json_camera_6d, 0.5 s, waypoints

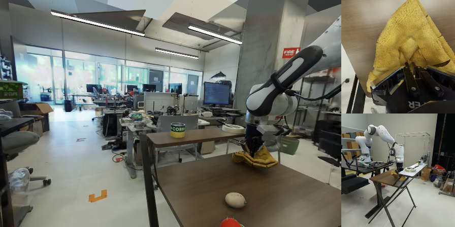R 386 211 667, -6 98 17, -96 -1 -28, 11. Camera 329, 6 -99 -16
{"arm": {"position": [0.386, 0.211, 0.667], "rotation": [0.274, 0.175, -0.946, -0.960, -0.008, -0.280], "gripper": 0.011}}

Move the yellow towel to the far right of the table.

{"arm": {"position": [0.390, 0.169, 0.648], "rotation": [0.283, 0.164, -0.945, -0.958, -0.006, -0.288], "gripper": 0.000}}
